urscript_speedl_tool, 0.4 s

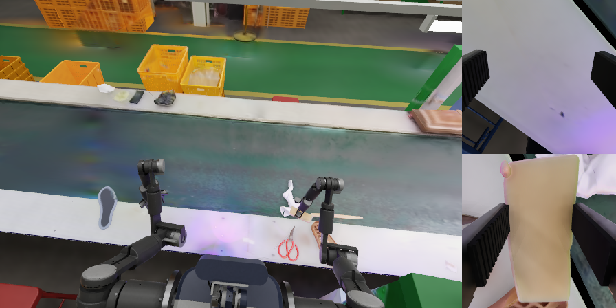R 397 1179 574, -4 100 7, 53 -4 85, 48. L -374 1122 577, -4 100 -3, 80 5 60, 75. Camera 1301, 2 77 64, 100 -2 0

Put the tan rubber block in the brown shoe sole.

speedl(in_tool([-0.087, 0.076, -0.037, -0.13, -0.04, 1.47]), a=5) # right
rq_move(108) # right
speedl(in_tool([0.000, 0.000, 0.000, 0.00, 0.00, 0.00]), a=5) # left
rq_move(0) # left
